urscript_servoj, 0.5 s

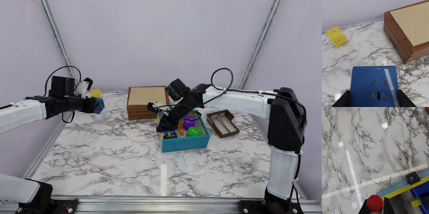R joints 48 111 92 -42 -22 -15, 276 -6 153, 4 58 -81, 94 -30 -17, 15. L joints -11 75 52 -13 1 5, 389 319 199, 80 -17 -58, -25 -97 -6, 58. Camera -180 1 658, 76 -1 -64, 0 -100 1
servoj([0.8357, 1.9304, 1.6075, -0.7367, -0.3782, -0.2677]) # right
rq_move(214) # right
servoj([-0.1854, 1.3057, 0.9110, -0.2310, 0.0256, 0.0808]) # left
rq_move(98) # left

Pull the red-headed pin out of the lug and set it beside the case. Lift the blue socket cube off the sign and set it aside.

servoj([0.9741, 1.9754, 1.7949, -1.0270, -0.1832, -0.0180]) # right
rq_move(255) # right
servoj([0.0623, 1.1067, 0.6093, -0.1479, 0.1831, 0.2016]) # left
rq_move(127) # left
